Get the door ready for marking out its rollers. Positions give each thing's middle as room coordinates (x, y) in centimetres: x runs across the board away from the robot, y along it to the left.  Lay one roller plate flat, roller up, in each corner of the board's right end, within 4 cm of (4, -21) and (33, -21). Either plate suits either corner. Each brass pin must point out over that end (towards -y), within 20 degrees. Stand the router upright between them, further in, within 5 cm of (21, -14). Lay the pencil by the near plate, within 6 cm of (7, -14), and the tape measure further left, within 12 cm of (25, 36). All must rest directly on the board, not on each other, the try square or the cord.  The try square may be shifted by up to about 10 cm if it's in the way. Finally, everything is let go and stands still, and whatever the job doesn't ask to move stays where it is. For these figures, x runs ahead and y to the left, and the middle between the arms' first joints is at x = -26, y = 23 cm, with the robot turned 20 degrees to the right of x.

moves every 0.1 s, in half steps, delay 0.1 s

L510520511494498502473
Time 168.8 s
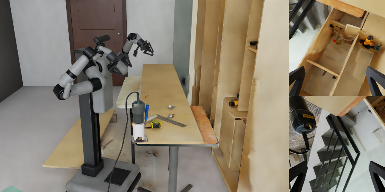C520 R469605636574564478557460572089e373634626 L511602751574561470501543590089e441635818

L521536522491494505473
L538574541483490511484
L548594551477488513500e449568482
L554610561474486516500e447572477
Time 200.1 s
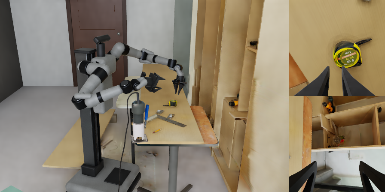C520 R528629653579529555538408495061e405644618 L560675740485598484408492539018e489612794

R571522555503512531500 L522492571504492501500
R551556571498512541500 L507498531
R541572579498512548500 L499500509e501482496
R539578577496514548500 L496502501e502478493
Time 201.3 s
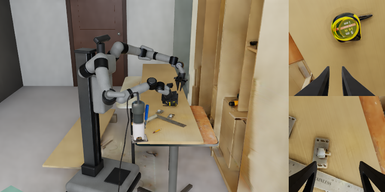C520 R543683681531582548593484468061e442645632 L562675749485598486407491535018e488607795

R481568518517506530500e508532529
R492530514509502514500e505520519
R500508506
hold
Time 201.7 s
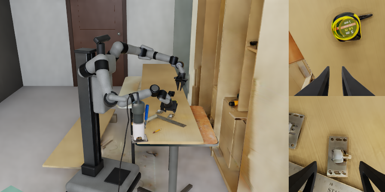C520 R540692684521582554594498465061e443650636 L563674749486598486407492535018e488606795

hold
L497504499
hold
hold
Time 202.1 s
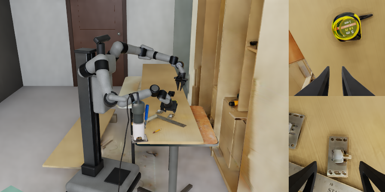C520 R540692684521582554594498465061e443650636 L562674749486598486407491535018e488606795

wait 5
R499506498500502500491
R499512498500504500491
R497512499501504502495
R499512498
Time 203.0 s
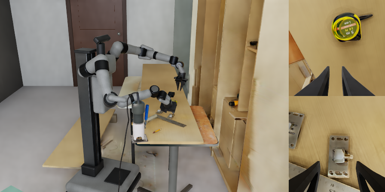C520 R540694684521582554593500464051e443651636 L562674749486598486407491535018e488605795

R501512497500504500500
R501510497
R499512498
R502512499
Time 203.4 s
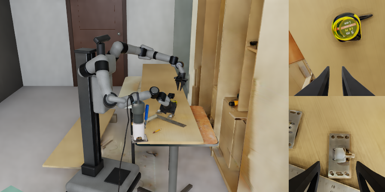C520 R540696683521582554593500463051e442652637 L562674749486598486407491535018e488605795

R502514499
R500514500
R501514502
R501512502
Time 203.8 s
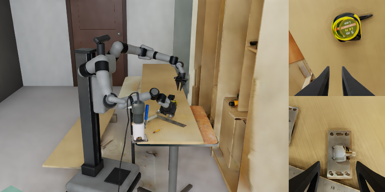C520 R540698683522582553592501462051e442652637 L562674749486598486407491535018e488605795

R501514502
R503514501
R501514502
R501514502
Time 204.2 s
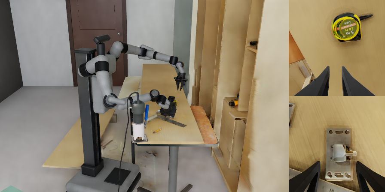C520 R540701683522582553592501462051e442653638 L562674749486598486407491535018e488605795

R501516502
R499518503
R500500500
hold
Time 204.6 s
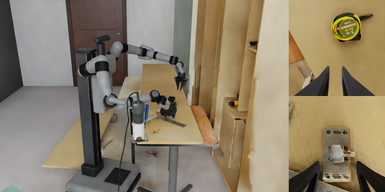C520 R541701683522581554592500462053e442653638 L562674749486598486407491535018e488605795

hold
hold
R501500502500498500460
R501500502500498500460
R500500500499500498461
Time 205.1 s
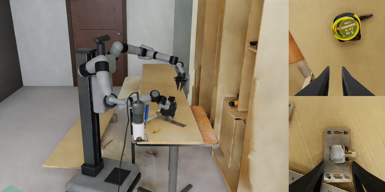C520 R541701683522581554593500462038e442653638 L562674749486598486407491535018e488605795

R501502497499500498463
R501502497499500498463
R500500500500500500463
hold
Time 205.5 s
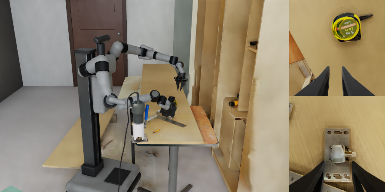C520 R541701683522581554593500462038e442653638 L562674749486598486407491535018e488605795

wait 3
R498484501
R498468501
R499446481499510503490
R503430461497520503490
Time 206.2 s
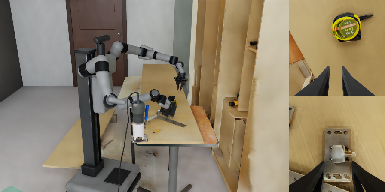C520 R540698683523582553591501459038e442652637 L562674749486598486407491535018e488605795

R510432422496536506490
R514444397497548510490
R520462384497554510490
R527468386496554508490
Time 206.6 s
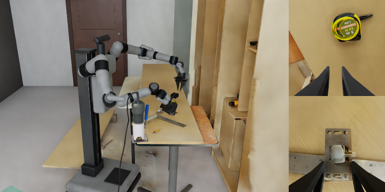C520 R542688664532585542574505433038e443649635 L562674749486598486407491535018e488605795

R545478390499550504490
R560488389501550502490
R565496398501548497490
R567498397499548496490
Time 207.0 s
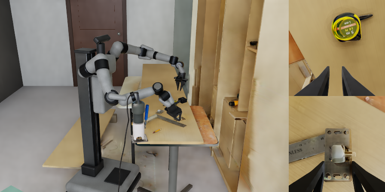C520 R552688639543586528545507411038e448646637 L562674749486598486407491535018e488605795

R557508394497550491490
R550516397495550487490
R537528414495542487490
R527542433497536491490
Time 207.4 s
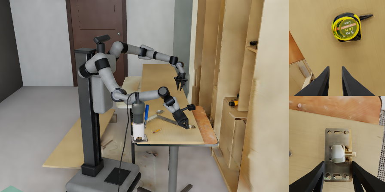C520 R561692615555583506510501400038e456645644 L562674749486598486407491535018e488605795

R521536469499520492490
R514528493501508496490
R514512503
R509508501
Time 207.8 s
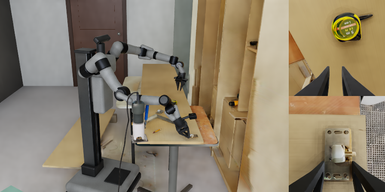C520 R562701610557582500500500400038e460644649 L562674749486598486407491535018e488605795

R506500498
R506498500
R504498501
R503498501
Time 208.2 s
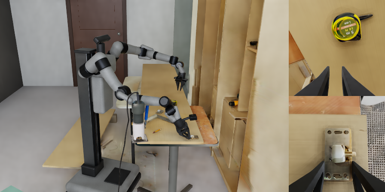C520 R563701610557582500500500400038e461644649 L562674749486598486407491535018e488605795

R504496501
R504494501
R503496503
R503498501
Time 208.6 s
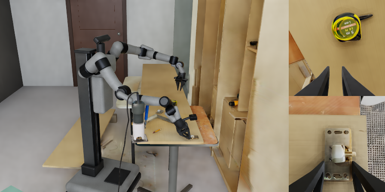C520 R563701610558582500500500400038e461643649 L562674749486598486407491535018e488605795

R503496501
R503496501
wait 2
R500500500500500500514
R500500500500500500513
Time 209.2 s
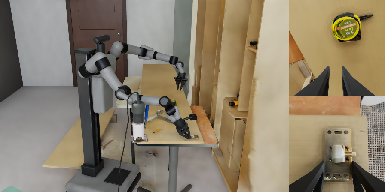C520 R563701610558582500500500400038e461643649 L562674749486598486407491535018e488605795

R500498500500500500512
hold
hold
hold
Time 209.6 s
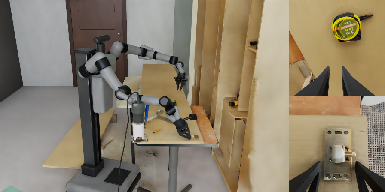C520 R563701610558582500500500400049e461643649 L562674749486598486407491535018e488605795

R500482500500500500540
R498464501500498500540
R488438515502492499528
R477422523506488498508
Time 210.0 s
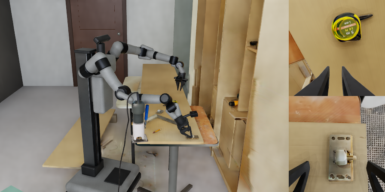C520 R564692613559581501503500400088e459645647 L562674749486598486407491535018e488605795

R459418540509480497500
R445422554511472496500
R440422562511468496500
R437420561512468498500
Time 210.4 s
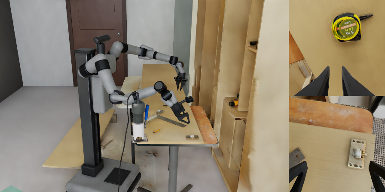C520 R556673624561577518521506403089e450648639 L562674749486598486407491535018e488605795

R440414564511468496500
R442410568511468496500
R442410570511466496500
R442410570511466496500
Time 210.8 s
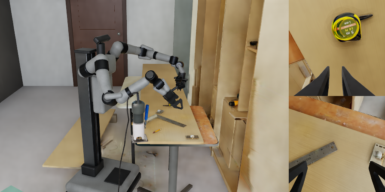C520 R545656639557573539544514411089e441646630 L562674749486598486407491535018e488605795

R432412553514472491500
R421420535517478489500
R400454505522488490500
R385484493527492492500
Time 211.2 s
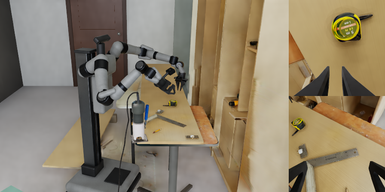C520 R530636647555561556560517422089e432645625 L562674749486598486407491535018e488605795

R382498486528496494500e402558495
R388500490528494494500e406550505
R393496488525496493500
R395496487525496493500
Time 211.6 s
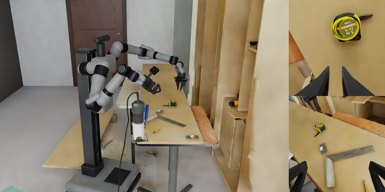C520 R507633642559546567563527427089e416655626 L562674749486598486407491535018e488605795

R395494493526494490500
R396490489526496490500
R396500485525500487500e413540547
R397510476519504482500e407540560
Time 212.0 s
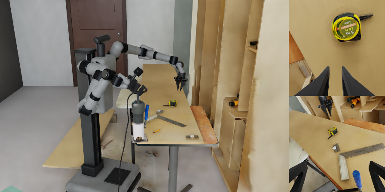C520 R485629640560529575568531433089e401665634 L562674749486598486407491535018e488605795

R403540457513514478500
R409556442509522473500
R410566441509526471500
R413568438506530470500
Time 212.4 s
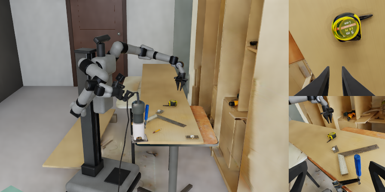C520 R468637629574514566563521425089e386674652 L562674749486598486407491535018e488605795

R427578435500536472500
R442588434496542476500e456516606
R465600434488548485500e457506592
R481612437486552492500
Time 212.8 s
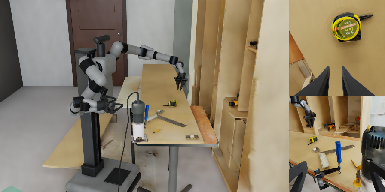C520 R457653616590502543543507410089e379679672 L562674749486598486407491535018e488605795

R491590452490542495500
R491564463494532496500
R492534479496516499500e497500520
R497514492e493498505
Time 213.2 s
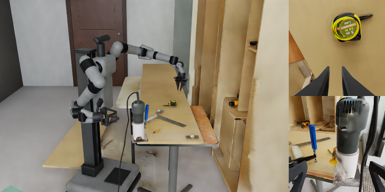C520 R456665608598501521521499402089e378681683 L562674749486598486407491535018e488605795

R497506499
hold
hold
hold
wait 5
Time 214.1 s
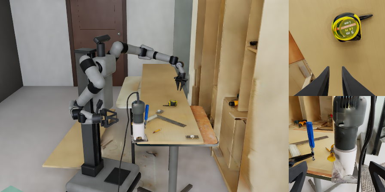C520 R456666608598502521521499402089e378681683 L562674749486598486407491535018e488605795

R507500508502498499500
R517502517502494499500
R535502526502492499500
R551500530500492500500
R563498522
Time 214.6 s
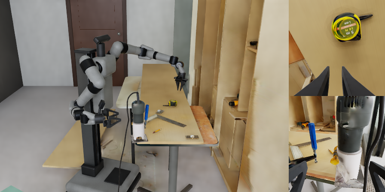C520 R461667612597500525525501403089e379681683 L562674749486598486407491535018e488605795

R565498508498502501500
R562492488497510499500
R554490474497516499500
R551492471497516499500
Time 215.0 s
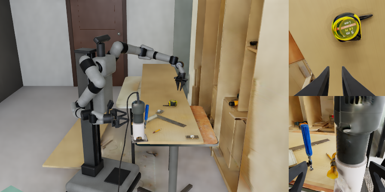C520 R473668611598501519519501402089e382682681 L562674749486598486407491535018e488605795

R553490481497510499500
R555490493
R555492499
R544492503499502498500
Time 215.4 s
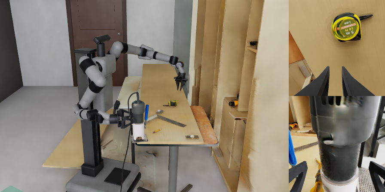C520 R483668609599500515515500401089e386684678 L562674749486598486407491535018e488605795

R532492501
R516494498
R508492499
R502494499
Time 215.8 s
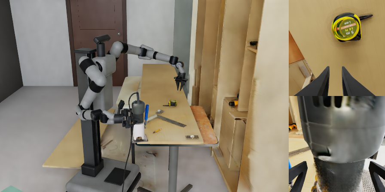C520 R487668609599500514514500401089e388684677 L562674749486598486407491535018e488605795

R501494497
R501496497
R502496499
R502496499
R501496497
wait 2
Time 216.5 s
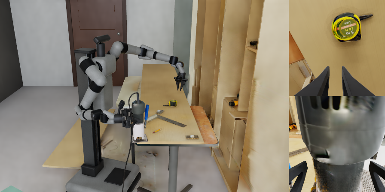C520 R487667609599500514514500401089e389684677 L562674749486598486407491535018e488605795

hold
hold
R500500500500500500460
R500500500501500502460
R500500500500500500460
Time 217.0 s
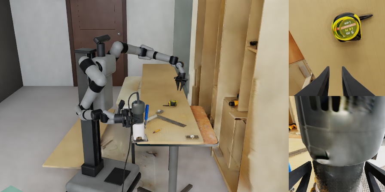C520 R487667609599500514514501401063e389684677 L562674749486598486407491535018e488605795

R500500500500500500460
R500500500500500500460
R500500500500500500460
hold
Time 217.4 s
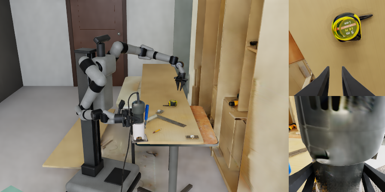C520 R487667609599500514514501401063e389684676 L562674749486598486407491535018e488605795

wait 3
R500488500
R500476500
R509460497496496501490
R522444496491490499490
R552444492485478499490
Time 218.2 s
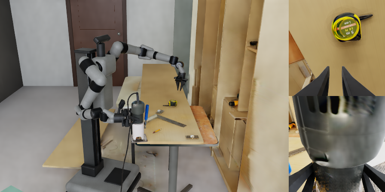C520 R487667607599506514514504401063e390683671 L562674749486598486407491535018e488605795

R578444486478466497490e531476382
R598438494479460495490e546466370
R601436503485460495490
R600428510493464492490
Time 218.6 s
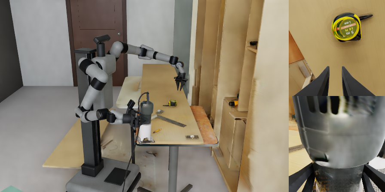C520 R503666605593511534535500406063e396679654 L562674749486598486407491535018e488605795

R598418513499468492490
R594420523501470491490
R589424529500472489490
R580434539499474485490
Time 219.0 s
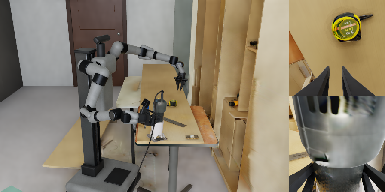C520 R520664609585511551551507414063e408673642 L562674749486598486407491535018e488605795

R572442546498476482490
R567448550497478480490
R568450552499480481490
R565450551499480481490
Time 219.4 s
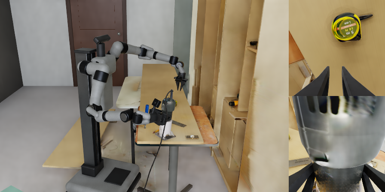C520 R532666617578509562561507421063e418669639 L562674749486598486407491535018e488605795

R562452548499480481490
R543460531498486482490
R528468519497492486490
R514476510498494488490
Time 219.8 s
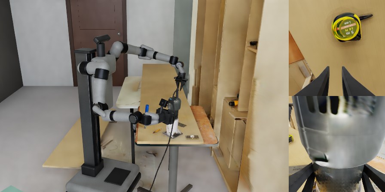C520 R539667623573505568568504426063e426667639 L562674749486598486407491535018e488605795

R509482507498496490490
R507486508499496492490
R507492508500498494490
R506496506
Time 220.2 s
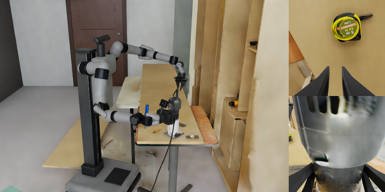C520 R540667623573504568568501427063e427667639 L562674749486598486407491535018e488605795

R504500505
R504500505
R504500505
R504500505
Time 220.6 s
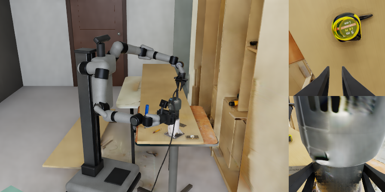C520 R540667623573502568568500427063e427667640 L562674749486598486407491535018e488605795

R502498506
R502498506e500494494
R502498506
R503500508
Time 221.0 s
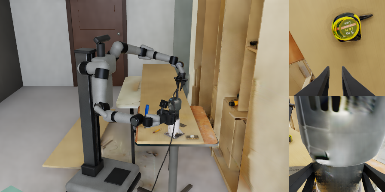C520 R540667623573502569569500427063e427667640 L562674749486598486407491535018e488605795

R500500506
R501500504
hold
hold
hold
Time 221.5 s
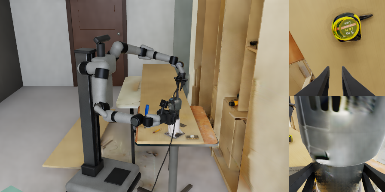C520 R541667624572502569569500428063e427666639 L562674749486598486407491535018e488605795

hold
R501500502500498500514
R500500500500498500513
R500498500500500500512
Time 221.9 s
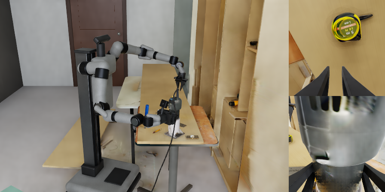C520 R541667625572502570570500428071e427666639 L562674749486598486407491535018e488605795

R498500494
R497502497
R499502496
R499500496
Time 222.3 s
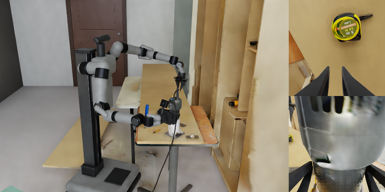C520 R541667625572502569569499428073e428666639 L562674749486598486407491535018e488605795

hold
hold
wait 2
R487498488
R474498475
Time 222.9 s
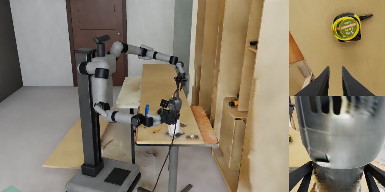C520 R541666624572501569569499428073e427666638 L562674749486598486407491535018e488605795

R453498458
R438500446
R434482458
R439462480
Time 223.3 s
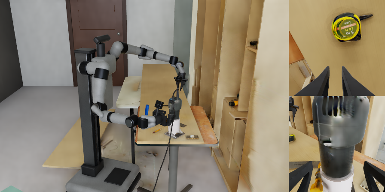C520 R530664614573501568568499427073e421666636 L562674749486598486407491535018e488605795

R447438507e441496479
R451428518499498503500e441492477
R457428541490496512500
R462430559483494519500
